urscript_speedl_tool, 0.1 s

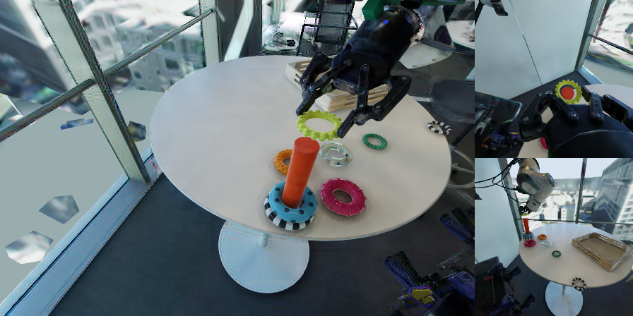R 121 204 276, -60 56 -57, -66 5 75, 66. Camera 438, 0 71 70, 100 0 0

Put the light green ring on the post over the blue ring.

speedl(in_tool([-0.010, 0.002, 0.019, 0.00, 0.00, 0.00]), a=5)
rq_move(179)
